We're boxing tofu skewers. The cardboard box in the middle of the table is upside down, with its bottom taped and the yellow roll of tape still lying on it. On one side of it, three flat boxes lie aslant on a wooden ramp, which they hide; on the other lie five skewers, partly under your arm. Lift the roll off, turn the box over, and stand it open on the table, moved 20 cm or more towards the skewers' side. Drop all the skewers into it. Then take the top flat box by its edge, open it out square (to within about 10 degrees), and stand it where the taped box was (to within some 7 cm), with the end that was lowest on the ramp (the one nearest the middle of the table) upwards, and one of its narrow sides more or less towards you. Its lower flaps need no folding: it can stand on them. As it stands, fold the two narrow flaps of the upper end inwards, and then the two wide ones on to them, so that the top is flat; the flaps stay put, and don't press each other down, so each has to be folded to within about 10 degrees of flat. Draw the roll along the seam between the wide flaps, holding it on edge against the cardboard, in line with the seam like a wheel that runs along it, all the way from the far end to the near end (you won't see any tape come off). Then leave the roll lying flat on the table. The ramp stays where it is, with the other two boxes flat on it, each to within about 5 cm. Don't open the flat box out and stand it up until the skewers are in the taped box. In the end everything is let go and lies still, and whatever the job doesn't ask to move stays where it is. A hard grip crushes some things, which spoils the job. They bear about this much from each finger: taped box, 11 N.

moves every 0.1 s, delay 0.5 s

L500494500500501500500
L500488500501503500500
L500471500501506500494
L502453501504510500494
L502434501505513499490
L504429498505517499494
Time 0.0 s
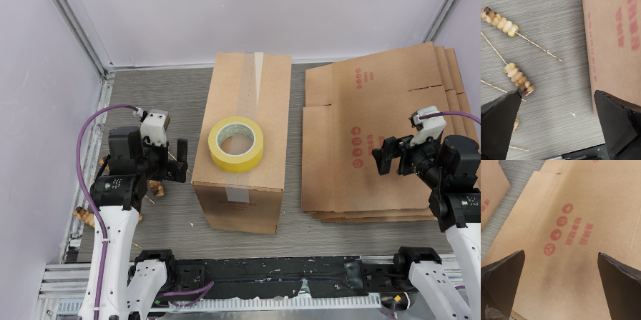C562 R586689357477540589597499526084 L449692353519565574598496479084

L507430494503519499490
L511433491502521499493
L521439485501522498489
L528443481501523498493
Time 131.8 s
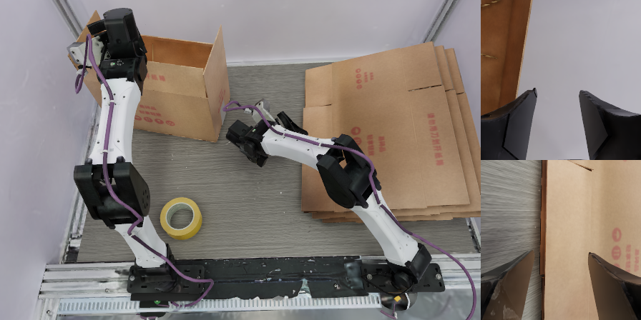C562 R535728391558542570563423494063 L422652428451531581487405528048

L505513501484519522491
L505519503483519522494
L505522504483520522491
L504522505483520522495
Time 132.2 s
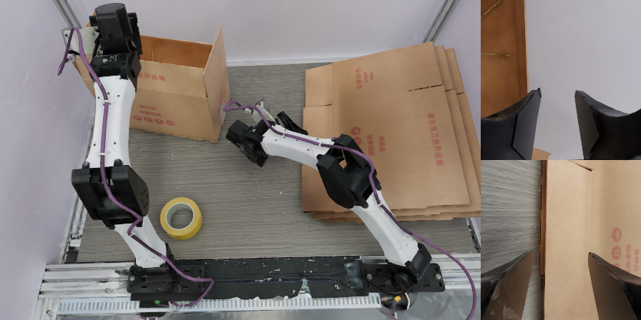C562 R535728391558542570563423494063 L425650426459534585508409540038

L504520504484520522491
L504518503485520522494
L504518503486521522491
L504518503487521522495
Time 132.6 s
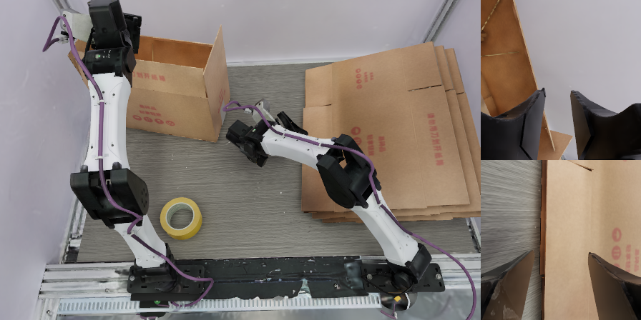C562 R535728391558542570563423494063 L427648424466535587528415545028

L504519503487522522492
L504519503487522522495
L504518502488522522494
L504518502489522523500
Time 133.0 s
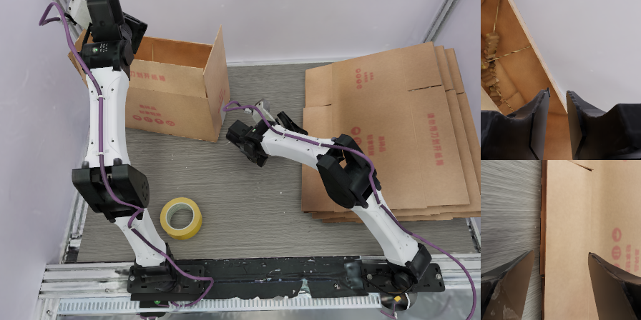C562 R535728391558542570563423494063 L430651424476541588554431547018

L505521502489522523492
L506522504490523522500
L509527507490523522500
L511532509490524522500
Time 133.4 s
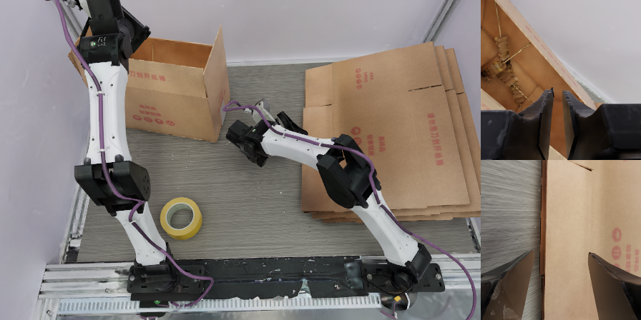C562 R535728391558542570563423494063 L433652423485546588575447540008

L512534511490524522500
L514534512491525522500
L514532515493523520500
L513531515494521518500
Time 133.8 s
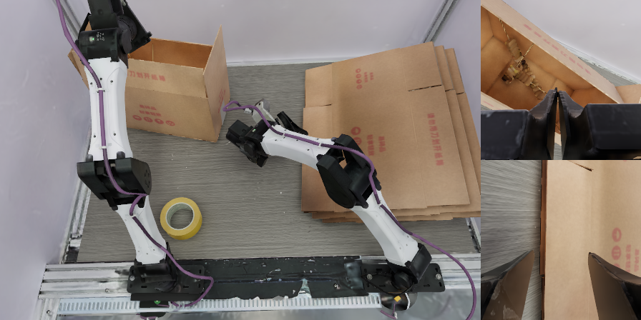C562 R535728391558542570563423494063 L434654422491549587588464530000

L511529520497516513500
L509529524498511509500
L507527528500507505500
L507527532501505503500
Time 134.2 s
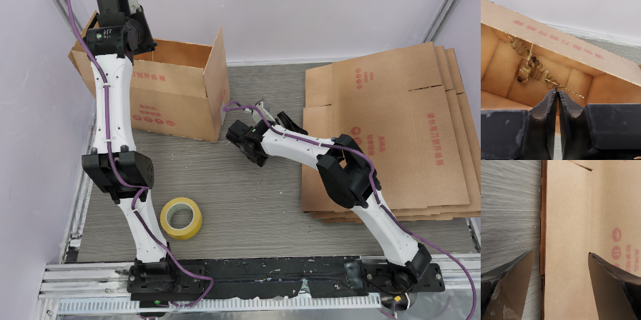C562 R535728391558542570563423494063 L436662424499556583598486510000

L507526534502503502500
L507522534503503501500
L507512533506502501500
L506502532509502501500
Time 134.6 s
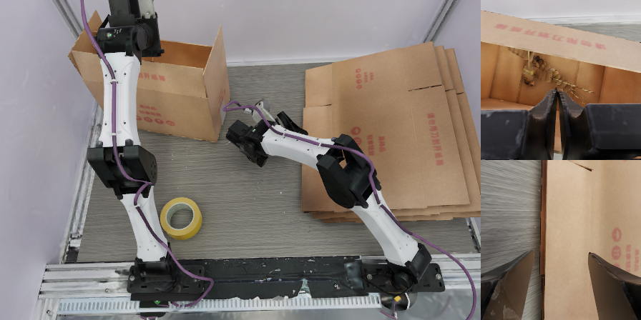C562 R535728391558542570563423494063 L439669426503560580600498497000

L506495531511501501500
L506491532513501500500
L505490532514501500500
L506489533515501500500
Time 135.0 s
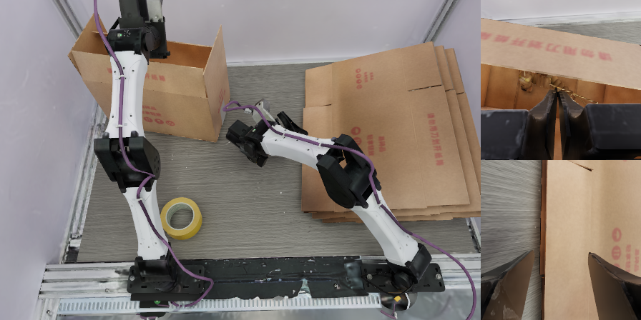C562 R535728391558542570563423494063 L441677433504562579600499495000

L506491533515501500500
L507495533515500500500
L507497533515500500500
L506496533516500499500
